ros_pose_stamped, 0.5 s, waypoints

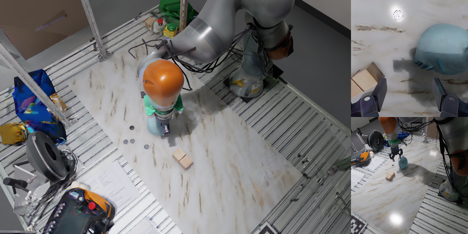R 572 -38 139, 0 0 -100, -50 -87 0, 67. Camera 842 320 1121, -31 -33 -89, -76 65 2
pose: {position: {x: 0.5722, y: -0.0379, z: 0.1393}, orientation: {x: 0.966, y: -0.257, z: 0.002, w: 0.001}}
gripper: {position: 0.0675}

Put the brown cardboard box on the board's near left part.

pose: {position: {x: 0.5835, y: 0.0615, z: 0.0980}, orientation: {x: 0.848, y: -0.531, z: 0.001, w: 0.000}}
gripper: {position: 0.0679}
